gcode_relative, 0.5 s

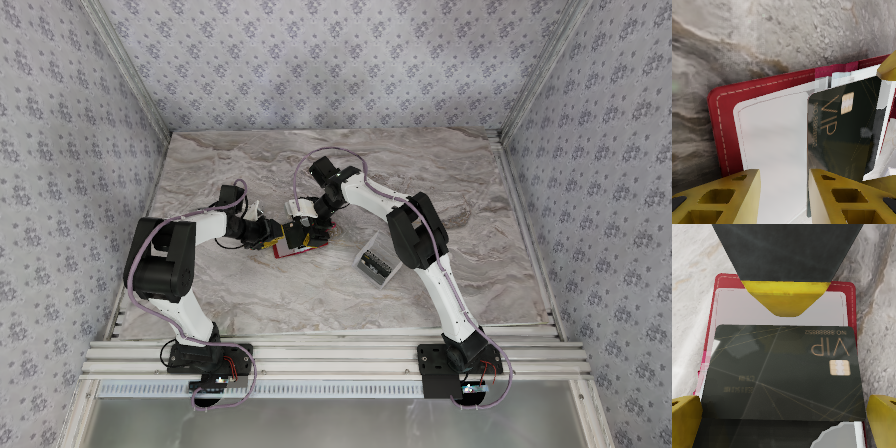R 346 93 36, -20 61 -76, 95 32 0, 84. L 324 164 24, 20 -63 -75, 18 -73 66, 22. Camera -167 -1 955, 50 0 -87, 0 -100 0

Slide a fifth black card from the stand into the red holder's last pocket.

T1 G91 G1 X-1.6 Y10.2 Z-1.2 A0.0 B0.0 C0.0 S81.5
T2 G91 G1 X-0.2 Y0.0 Z0.0
